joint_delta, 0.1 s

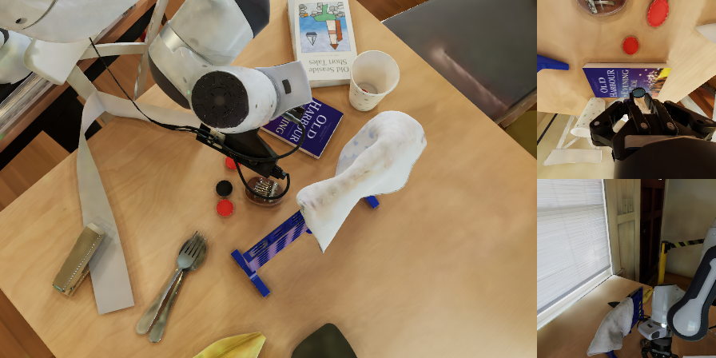R joints -18 32 39 -135 23 162 -106, 453 257 75, -9 44 -89, -98 -19 1, 30. Camera 687 -45 941, -16 20 -97, 77 64 0

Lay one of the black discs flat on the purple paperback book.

R523538487504495542505470
